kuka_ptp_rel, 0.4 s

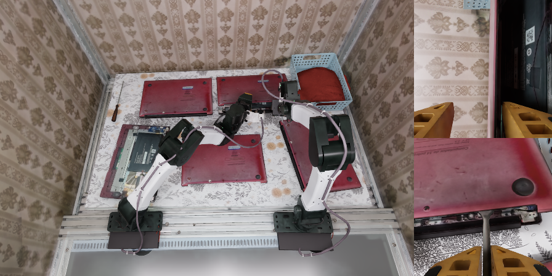R joints 6 107 66 -11 6 7, 467 -276 70, 60 -5 -80, -6 -100 1, 5. L joints -47 148 97 42 -18 80, 509 -143 74, 88 -46 -16, -20 -3 -98, 41. Camera -181 -14 976, 49 5 -87, 1 -100 -5

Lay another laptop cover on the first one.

R: GRIP(0.0)
L: PTP_REL {A1 0.23, A2 1.45, A3 2.45, A4 -0.92, A5 0.22, A6 0.18}
L: GRIP(40.7)
